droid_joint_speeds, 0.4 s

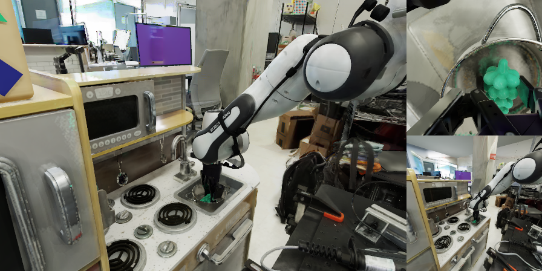R joints -16 86 1 -55 -1 142 -82, 689 -184 -37, 0 0 -100, -92 39 0, 41. Camera 241 402 506, 60 -71 -36, -76 -65 3

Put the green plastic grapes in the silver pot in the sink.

[0.00, 0.01, 0.01, 0.02, -0.02, -0.03, 0.00, 0.39]
